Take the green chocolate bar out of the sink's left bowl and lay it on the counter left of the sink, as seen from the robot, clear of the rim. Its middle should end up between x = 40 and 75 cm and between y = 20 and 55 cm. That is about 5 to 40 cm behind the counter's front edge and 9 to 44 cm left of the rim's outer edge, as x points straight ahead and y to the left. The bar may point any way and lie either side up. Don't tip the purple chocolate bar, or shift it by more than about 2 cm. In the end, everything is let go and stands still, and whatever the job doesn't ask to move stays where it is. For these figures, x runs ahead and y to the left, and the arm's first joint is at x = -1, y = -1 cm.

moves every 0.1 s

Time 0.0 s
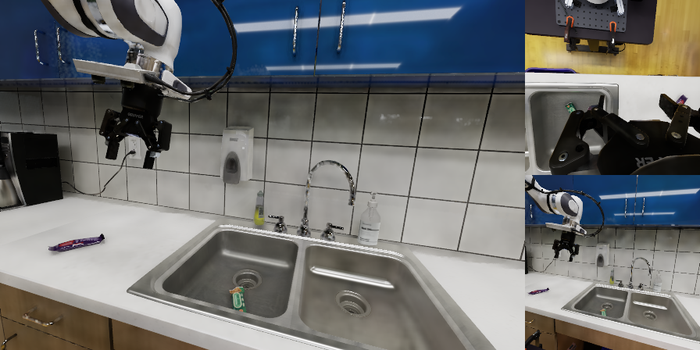C509 R429520363483597486403486520087e418432257

R507512503501499499500
R513524506501498499500
R525545512502496498500
R536561516503494497500
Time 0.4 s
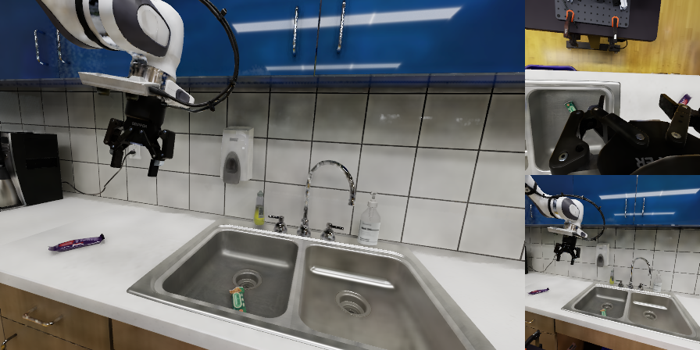C509 R432527365484598488403486519087e419432260

R544571519503492496500
R547575520503492496500
R548574522503491496500
R548573524503491496500
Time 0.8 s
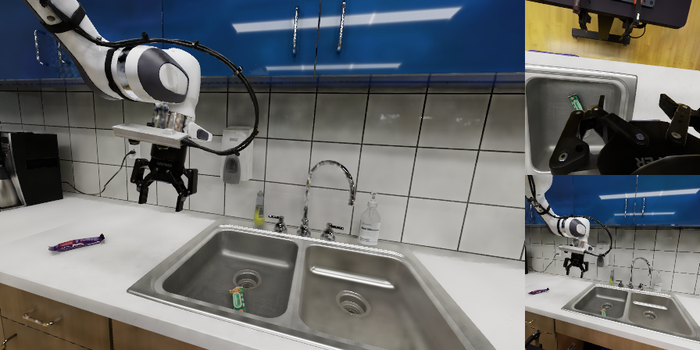C509 R444548371488599491401489512087e422432273

R549572526503491496500
R550571527503491496500
R551570529503491496500
R552569533503491496500
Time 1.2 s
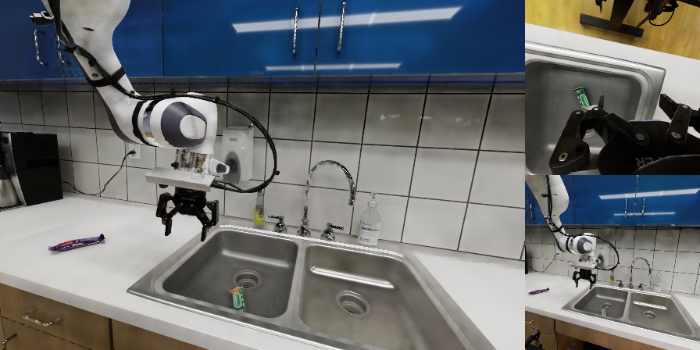C509 R456569377492599494400492505087e428436291

R554567537503491495500
R554567540503491496500
R554568542503491496500
R554569543504492496500
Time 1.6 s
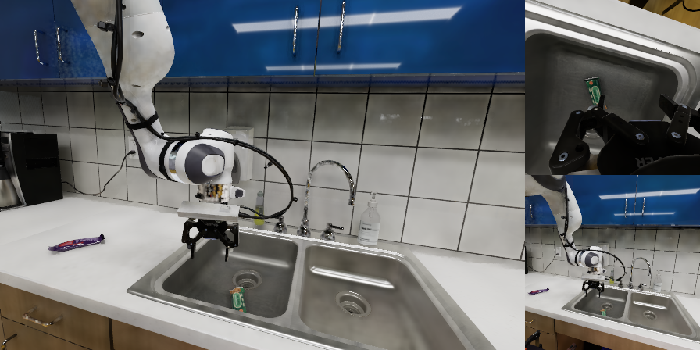C509 R470588386497600497400497497087e435445309

R551571543504492497500
R549573542504493497500
R541571539503495499500
R534569536502497500500
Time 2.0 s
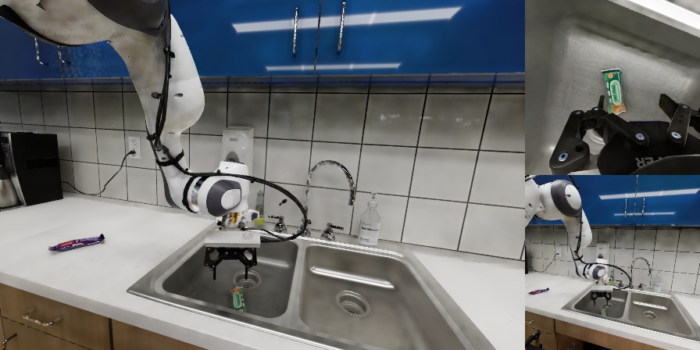C509 R483608394501600498400501492087e443459324

R524557530502498501500
R517547525502498501500
R511533519502499501500
R507523516503499502500
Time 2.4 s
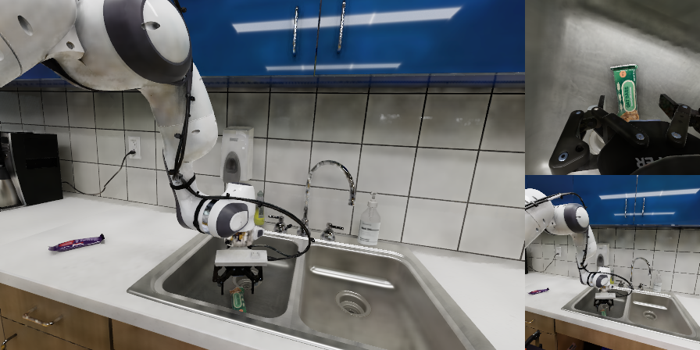C509 R488622398501600498400501491087e447471332

R505513513503499502500
R504506511503499502500
R504502509
R503501509
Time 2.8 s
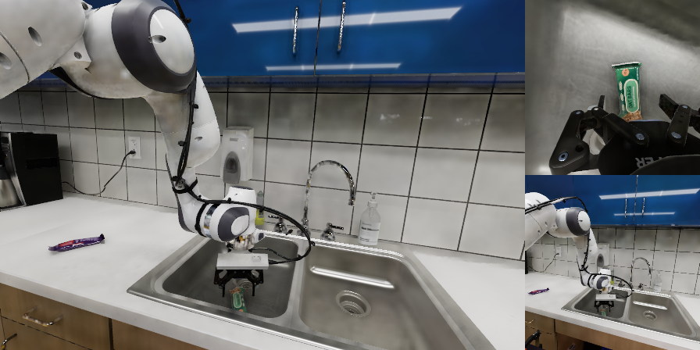C509 R488624399501600499400500490087e449474333

R503501508
R502502506
R502502504
R501502502
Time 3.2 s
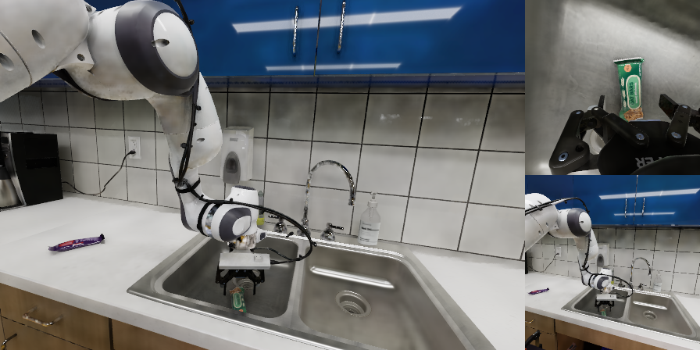C509 R489624401499600500401499490087e450474333

hold
hold
hold
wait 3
R499506499499496499500
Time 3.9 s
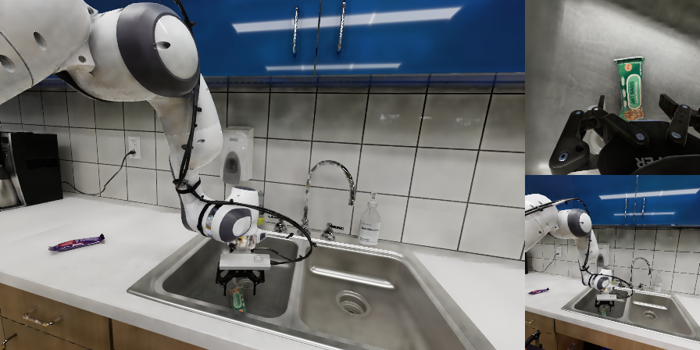C509 R489625401499600501401499490087e450475333

R497514498499492499500
R497517498499492499500
R497518499500492499500
R499515500500495499500
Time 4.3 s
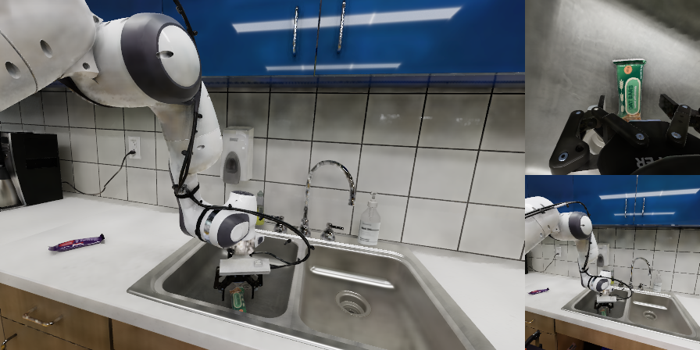C509 R487629401499600501401499483087e450477334

R500510500500496499500
R502506501
R502502501
R503501500499499499460
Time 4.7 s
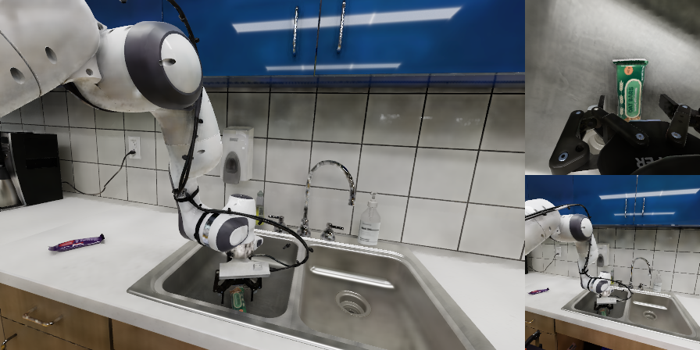C509 R487631401499600501402499482085e450479335

R502500500499499499460
R502501499499499499460
R502501499499499499460
R502501499499500499460
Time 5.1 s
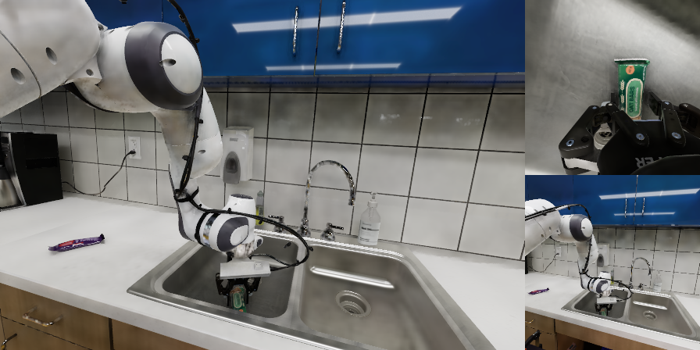C509 R488631401500600501402500480051e451479335

R501501499499500500460
R500500499499501500460
R499500499500501500460
R499500499500501500460
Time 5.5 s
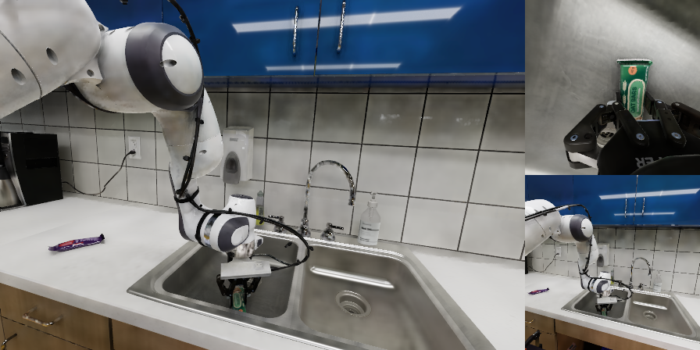C509 R488631401500600500402500480040e451479335

R499500499500501500460
hold
hold
hold
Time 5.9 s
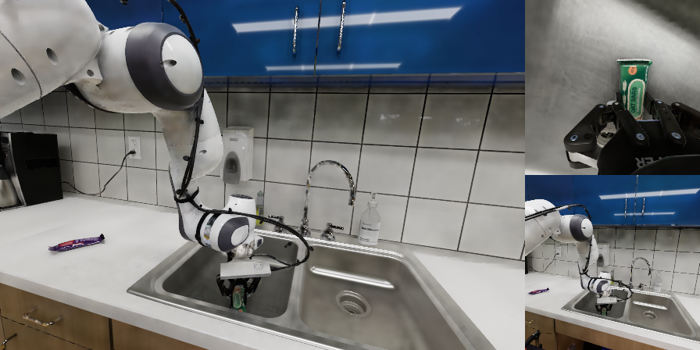C509 R488631401500600500402500481040e451478335

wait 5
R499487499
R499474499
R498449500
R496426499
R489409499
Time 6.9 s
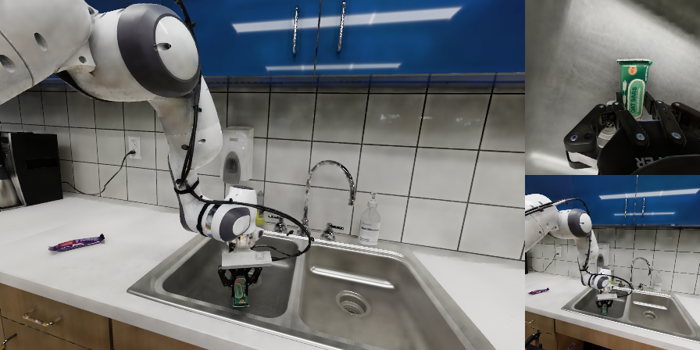C509 R489621404501600502402501481040e449473332

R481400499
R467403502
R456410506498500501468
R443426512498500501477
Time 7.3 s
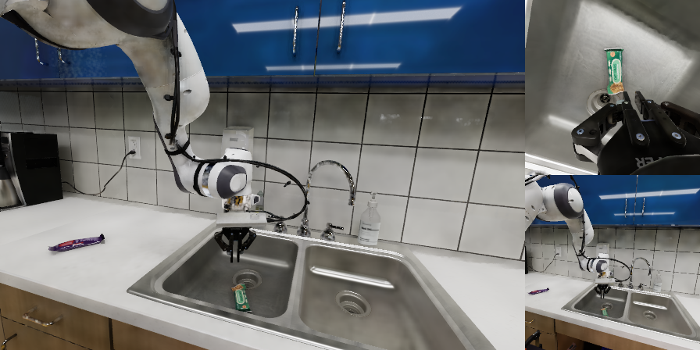C509 R481595409500600502402500481011e443458323

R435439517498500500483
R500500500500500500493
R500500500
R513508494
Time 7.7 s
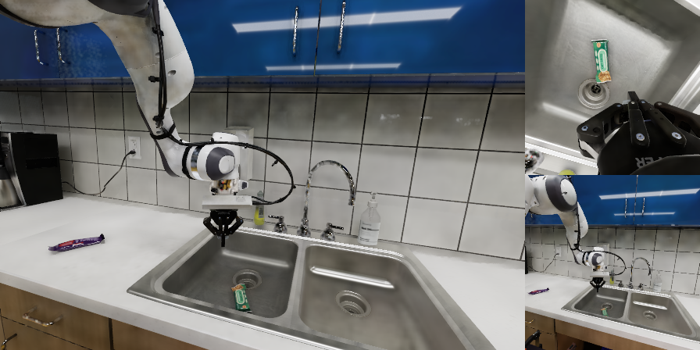C509 R474588411500600501402500482000e438454321

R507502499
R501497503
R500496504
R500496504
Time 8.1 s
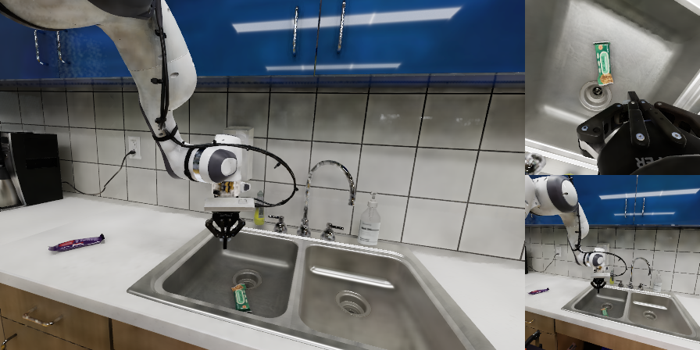C509 R475588411500600501402500482000e439455321

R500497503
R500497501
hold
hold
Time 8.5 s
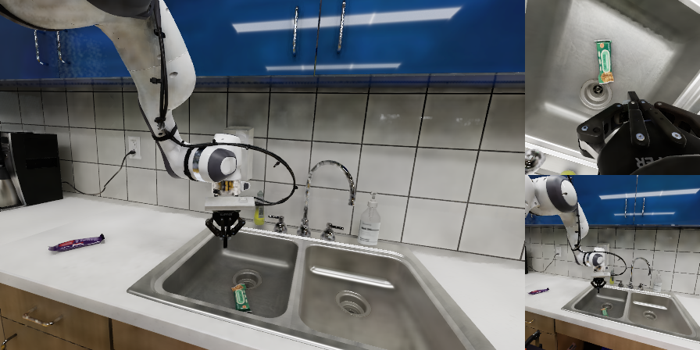C509 R475588412501600502402501480000e438455321

hold
hold
hold
hold
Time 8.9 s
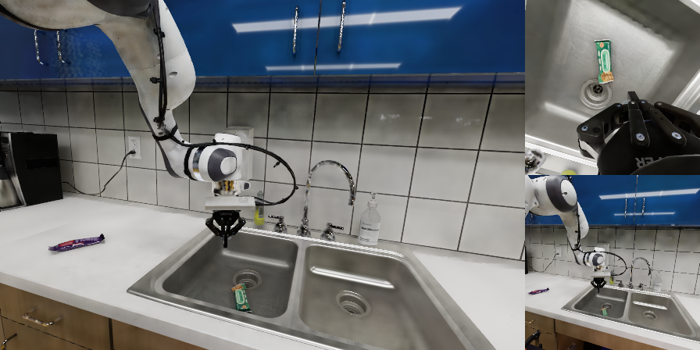C509 R475587412500600502402501481000e438454321

hold
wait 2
R507513495499500500540
R515525491499499500540
R527548486499499500540
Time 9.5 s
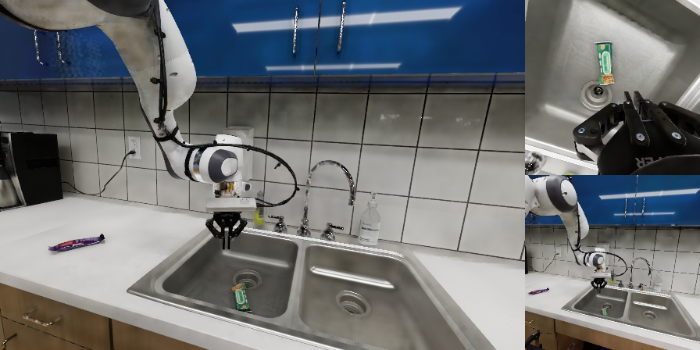C509 R477589410500600501402501480016e439456322

R536567484499498500540
R538579485499498501540
R535582489499498501540
R525570497500499501540
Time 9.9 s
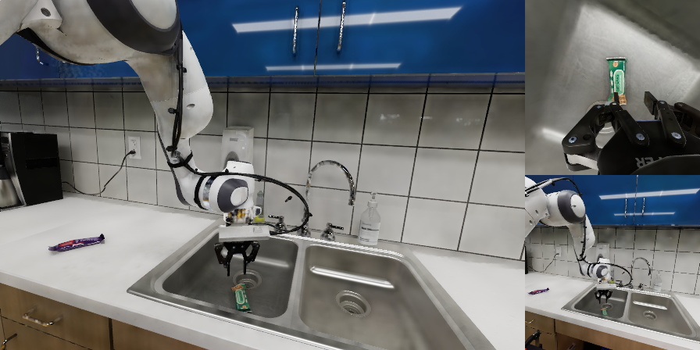C509 R487609403501600499402500478050e445464327

R516557505500499501540
R508541510501500501532
R503529513502500501523
R502519512502500501515
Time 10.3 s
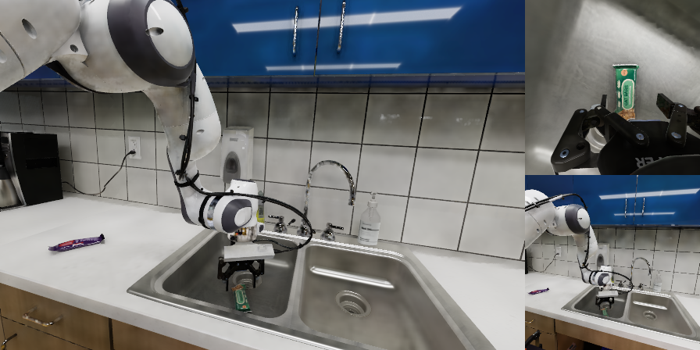C509 R489620402501600498403501478084e448472332

R501513511502500502506
R500509509
R500508509
R500508508
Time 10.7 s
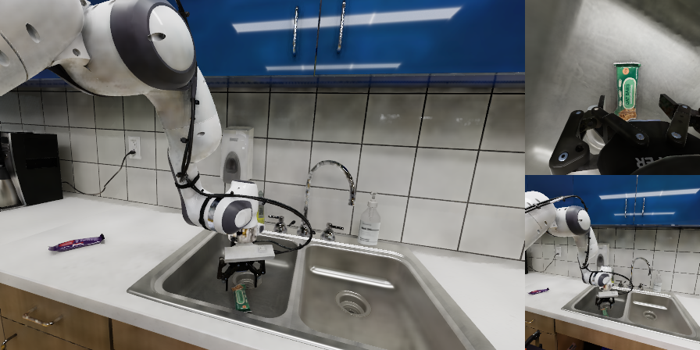C509 R490620403501600499403501477087e449473332

R500509507
R500508505
R501507504
R501504503
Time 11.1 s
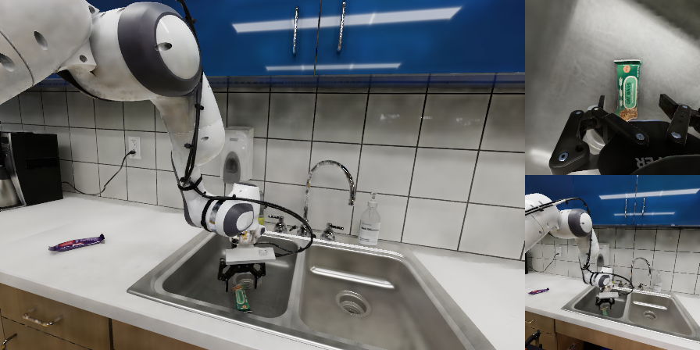C509 R490622404499600500402499478087e451475333

R500501502
hold
R499498500
R499498499
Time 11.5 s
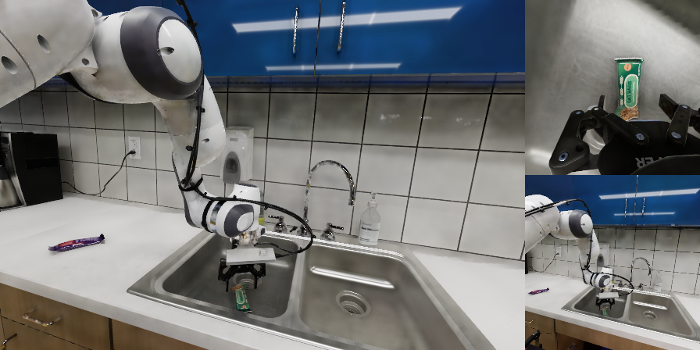C509 R490623405499600500402499478087e451476333

R500498498
R500498498
R500498498
R500498498
R500498498
R500499498
R500506498
R500514498499499499500
R499519498
R500523499
R500521500
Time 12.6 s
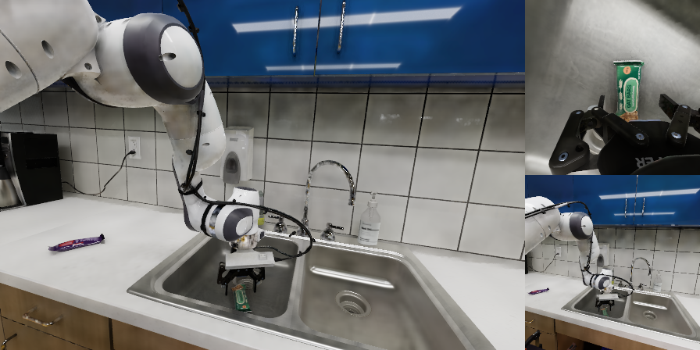C509 R489626404499600500403499478087e451477334

R501518502
R502514504
R502511505
R502509505
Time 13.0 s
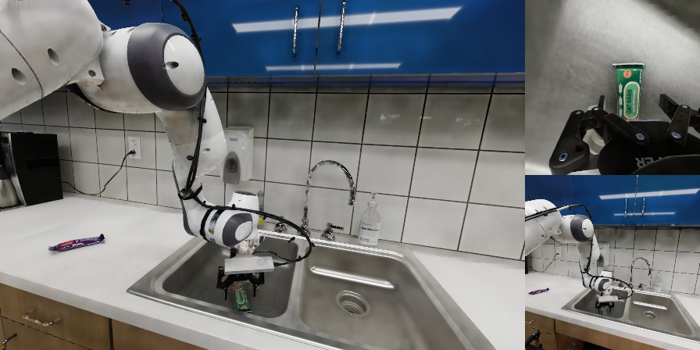C509 R489629403499600500403499478087e452479335

R502507505
R502507505500499498460
R502506505500499498460
R502506503500499498460
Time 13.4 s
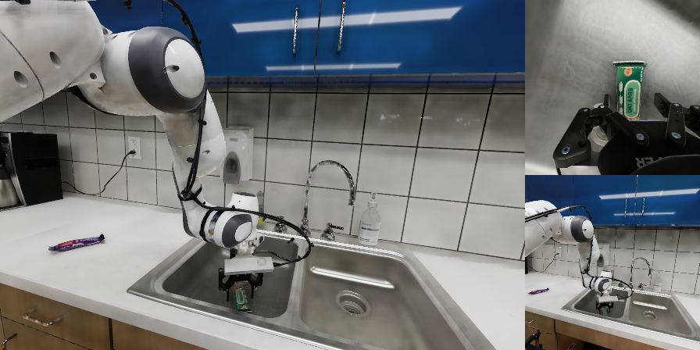C509 R489630404499600500403499477069e452480335

R503504501499500498460
R504502500499500499460
R503500499499501499460
R502499499500501500460
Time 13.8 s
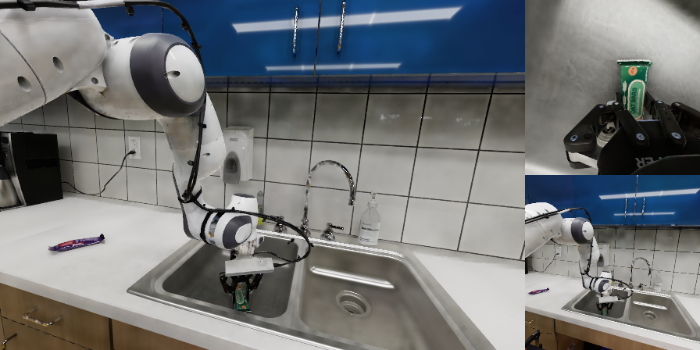C509 R490631405500600500403500476040e451481336

R500499498500501500460
R499499499500501500460
R499499499500501500460
hold
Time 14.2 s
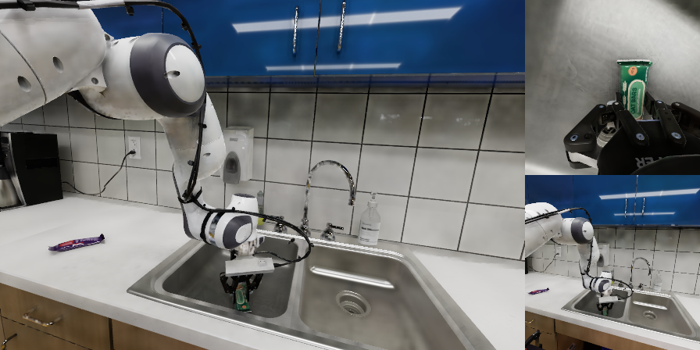C509 R490631405501600500403501477040e451481336

hold
hold
hold
hold
